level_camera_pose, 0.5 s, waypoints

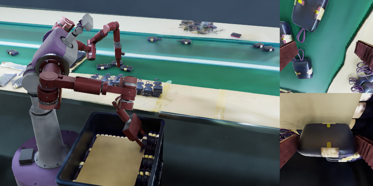R 19 1319 1408, 56 82 -13, 23 0 97, 87. L -163 1100 2011, 1 100 0, 13 0 -99, 92. Camera 1173, 0 56 83, 100 0 0
R505830602556582487523500597087 L459775753501600500513500401092

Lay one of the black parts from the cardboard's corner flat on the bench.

R505828602556582487523500597046
